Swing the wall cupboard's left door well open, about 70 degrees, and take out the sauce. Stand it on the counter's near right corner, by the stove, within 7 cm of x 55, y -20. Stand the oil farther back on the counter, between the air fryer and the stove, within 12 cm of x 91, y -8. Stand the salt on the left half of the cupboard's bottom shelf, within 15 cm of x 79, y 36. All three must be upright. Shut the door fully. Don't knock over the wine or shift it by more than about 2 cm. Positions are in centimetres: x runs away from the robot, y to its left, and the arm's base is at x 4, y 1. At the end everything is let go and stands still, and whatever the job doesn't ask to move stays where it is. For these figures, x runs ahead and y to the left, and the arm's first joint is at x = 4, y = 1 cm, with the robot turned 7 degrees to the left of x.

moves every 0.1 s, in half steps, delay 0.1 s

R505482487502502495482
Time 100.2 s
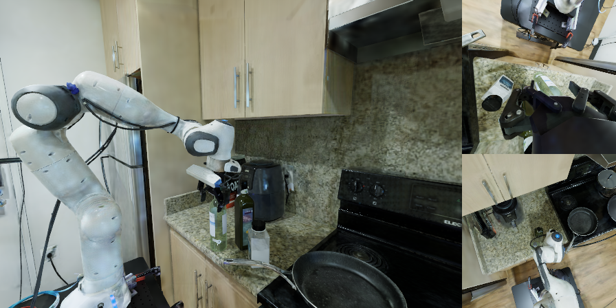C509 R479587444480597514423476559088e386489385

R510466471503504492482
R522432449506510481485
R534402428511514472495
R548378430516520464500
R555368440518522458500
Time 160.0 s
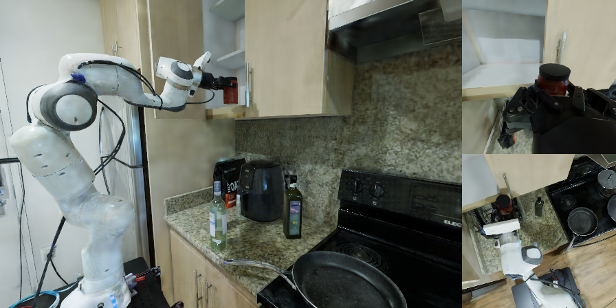C509 R506460504585515550551500414072e393490380

R492598433500510500490
R490594434500512500490
R490594434500512500490
R489592436500512500490
R489592436502512499490
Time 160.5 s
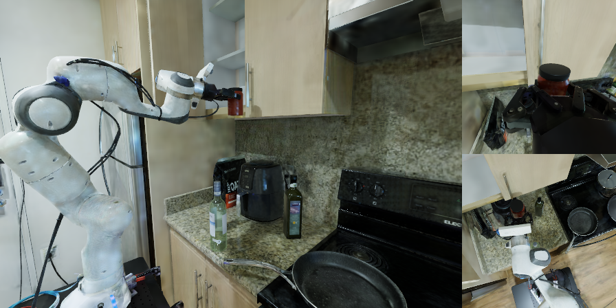C509 R511474491589515542543500410072e388492375

R489590436502512499490
R489590436502512499490
R489590436500512500490
R489588436499512498490
R489588436501512497490
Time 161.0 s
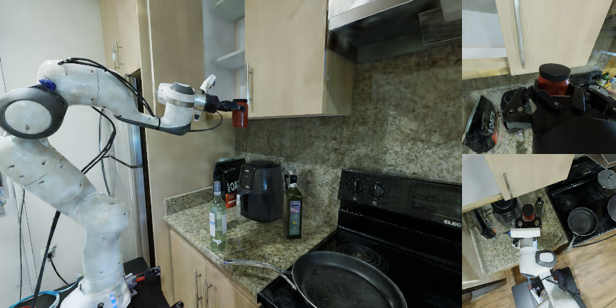C509 R516488479593516534535500406072e382493373

R490586438501510497490
R492588437501510497490
R492586437502510499490
R494586436502512499490
R495584438502512499490
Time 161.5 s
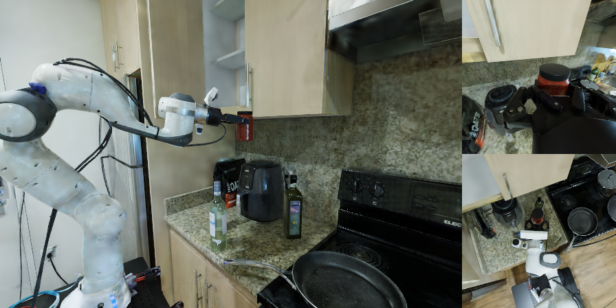C509 R520502466595516526526499403072e378494372

R495582438501512497490
R495582438501512497490
R495580436503512496490
R497578435503514496490
R497576435502514495490
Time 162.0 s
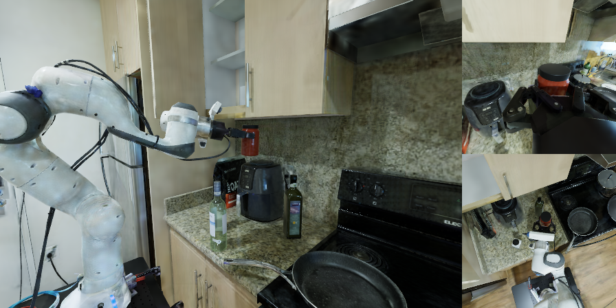C509 R525516454597517518518500402072e377495372

R498574436502514495490
R499574438502514495490
R500574440502514495490
R503574443502514495490
R507574446502514495490
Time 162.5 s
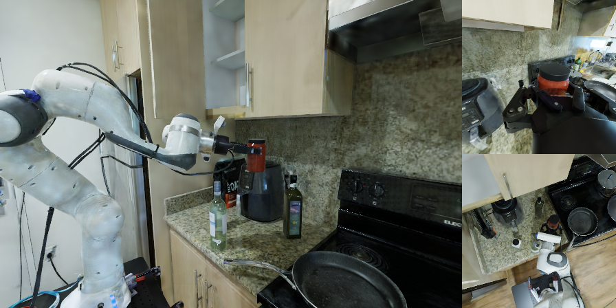C509 R529529441598517509509500400072e377495371

R509574449500514496490
R512572452499514494490
R513572454499514494490
R516572455501514493490
R518572460501512493490
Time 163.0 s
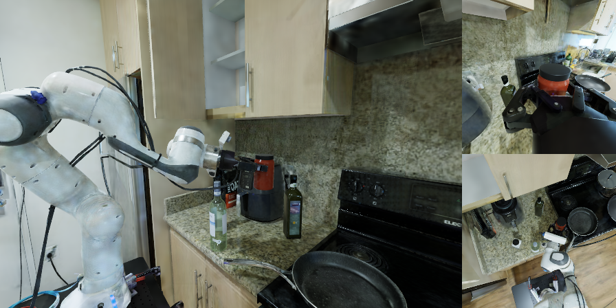C509 R535543427598518498498499400072e381494372

R520572464501512493490
R521572470501512493490
R514578487501508493490
R506586504501502493490
R501592515503500492490
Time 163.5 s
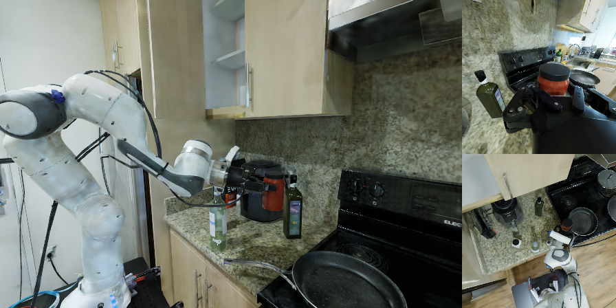C509 R541557415597518487487498401072e388491377

R493596523503496492490
R489598528503496492490
R488598530503494492490
R486598531503494492490
R486598531503492492490
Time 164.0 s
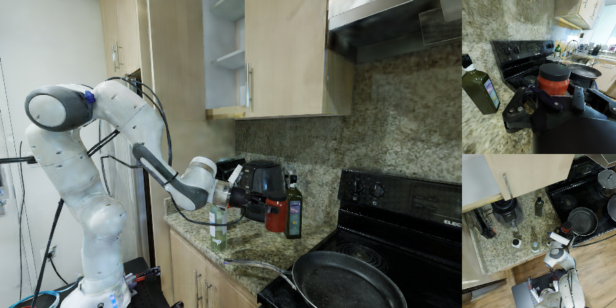C509 R542575413597518484484498401072e399489386

R484598532503492492490
R484598532503492492490
R485598534503492492490
R485600534503492492490
R486600531503490492490
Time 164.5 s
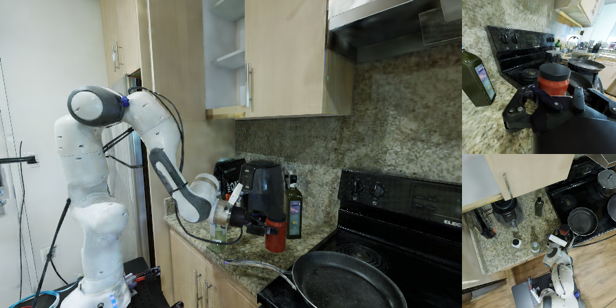C509 R542593414597518483483498401072e411489400

R486598531503490492490
R489590532505490493490
R490570534505490493490
R492558533505490493490
R491546531505490493490
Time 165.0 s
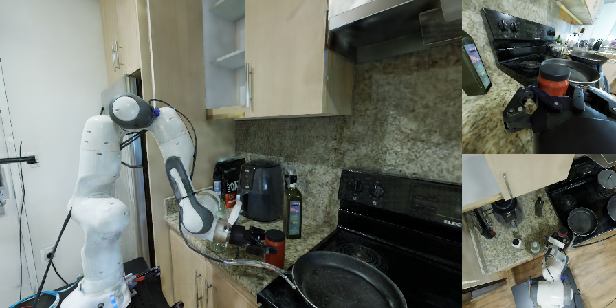C509 R542610414597518483483497401072e422494418

R489536528505490493490
R487528524505492493490
R485522523505492493490
R485518523506492495490
R484514521506494495490
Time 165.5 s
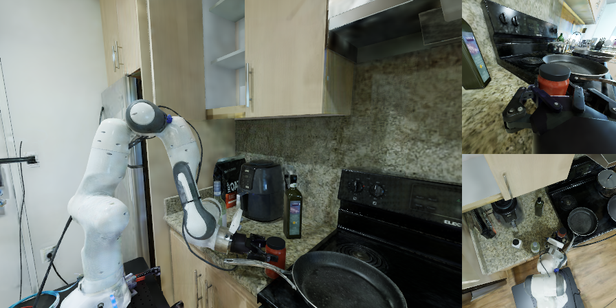C509 R543617415597517484485497401072e428499427

R483512519506494495490
R482510518506494495490
R481510516506494495490
R481506516508496494516
R481502516508496494516e495502509
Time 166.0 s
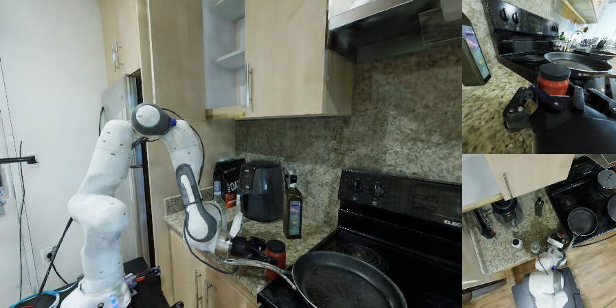C509 R543620416597517485486496401072e430501430

R479500517506496495516
R476504514507496497509
R470510512506496499500
R468512511506496499500
R469512509
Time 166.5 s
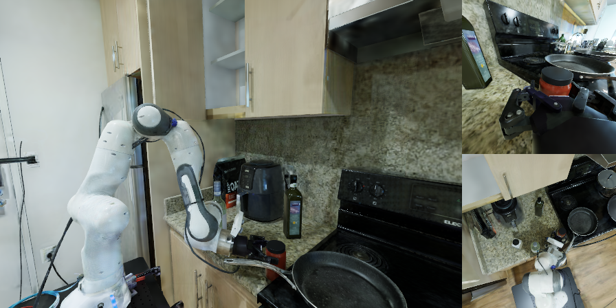C509 R544619417598515486486498401088e430501431

R474508506
R484504503
R494500501
hold
R503496501
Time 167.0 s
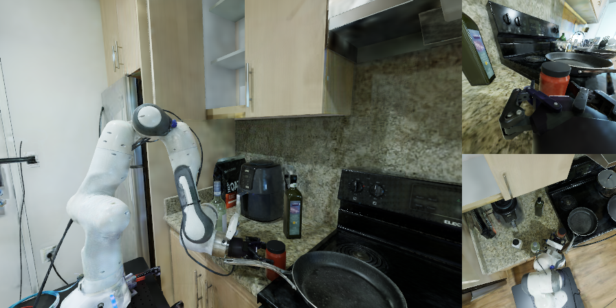C509 R540621417598515487487500401088e429501432

R504496503
R503496501
R503496501
R503496501
R503496501
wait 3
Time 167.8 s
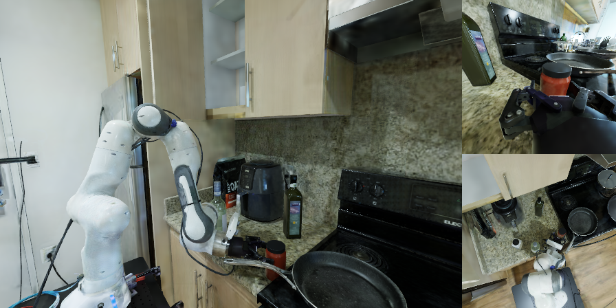C509 R541621418598515488488500401088e429501431

hold
hold
hold
hold
hold
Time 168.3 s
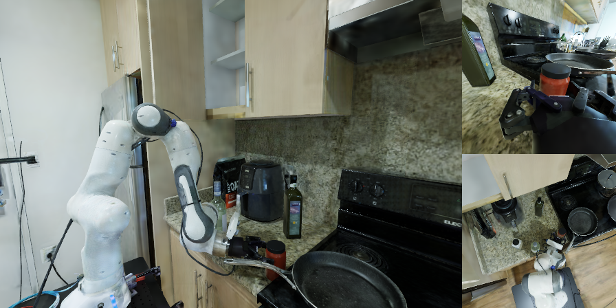C509 R541620417598514488488500401088e429501430

hold
R488494499
R480486496
R476464496
R473442495
R473422495
R471412496
R472394493
